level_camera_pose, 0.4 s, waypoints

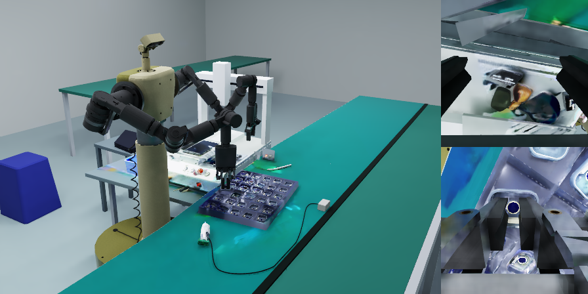R 24 807 1676, 0 100 0, 100 0 7, 11. L 174 741 2177, -1 100 1, -33 0 -94, 78. Camera 859, 0 34 94, 100 0 0
R506702669500600500600500507011 L543685794499600501467500406078

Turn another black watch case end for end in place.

R506702669500600500571500429024 L544685794499600501467500406078
